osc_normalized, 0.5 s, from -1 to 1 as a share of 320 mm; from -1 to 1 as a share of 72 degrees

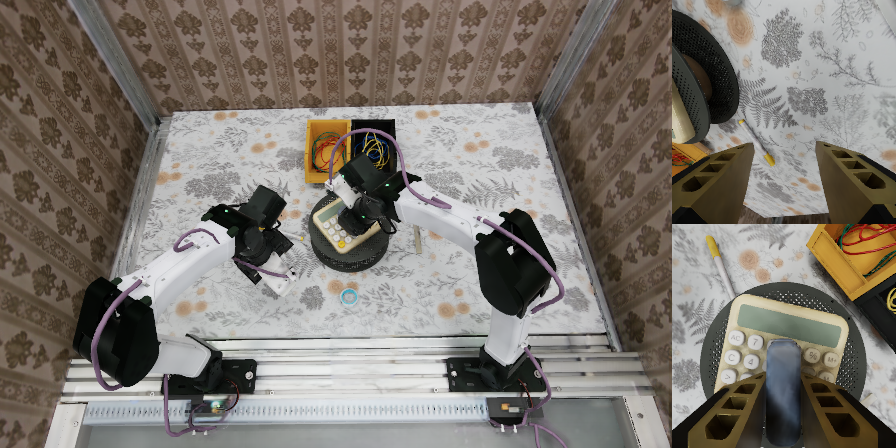R 331 -10 102, 30 31 -90, 75 -66 2, 25. L 230 172 94, 16 -12 -98, -70 69 -20, 62. Camera -160 3 952, 49 3 -87, 0 -100 -3

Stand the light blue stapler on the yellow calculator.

[0.001, 0.001, 0.001, 0.000, 0.000, 0.000, 0.89, 0.000, 0.000, 0.000, 0.000, 0.000, 0.000, -0.33]
